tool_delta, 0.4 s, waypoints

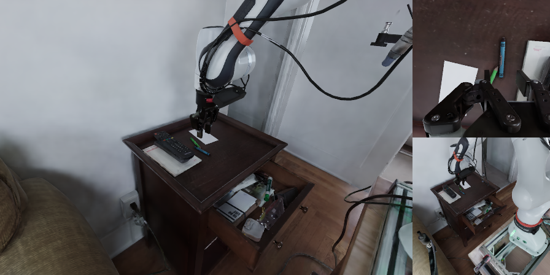R 21 368 640, 0 100 0, -62 1 -78, 42. Camera 691, 4 52 85, 100 -8 0

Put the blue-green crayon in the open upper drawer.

R500501502499500500499
